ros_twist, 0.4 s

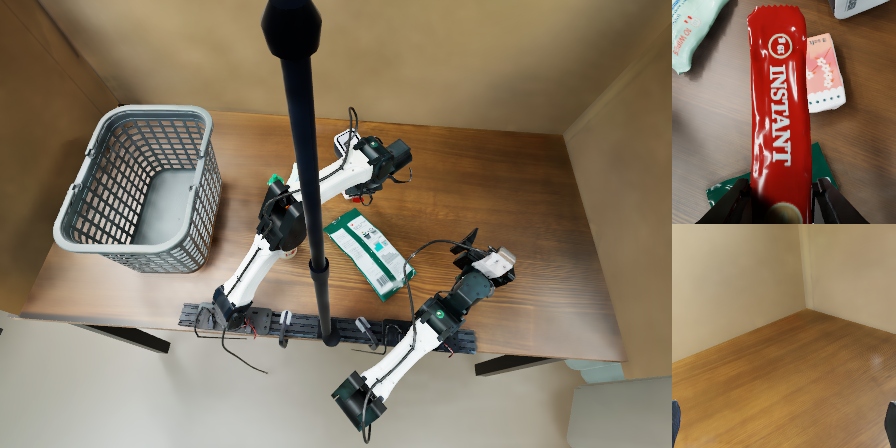R 201 -395 195, 85 -52 -3, -52 -83 -18, 102. L 373 -41 148, 39 24 -89, 33 -94 -12, 25. Camera -194 -28 988, 47 3 -88, 9 -100 2

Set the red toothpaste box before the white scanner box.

right_twist: {linear: {x: 0.000, y: 0.000, z: 0.000}, angular: {x: 0.00, y: 0.00, z: 0.00}}
right_gripper: {position: 0.102}
left_twist: {linear: {x: -0.008, y: -0.188, z: -0.174}, angular: {x: -0.08, y: -0.24, z: 0.00}}
left_gripper: {position: 0.019}
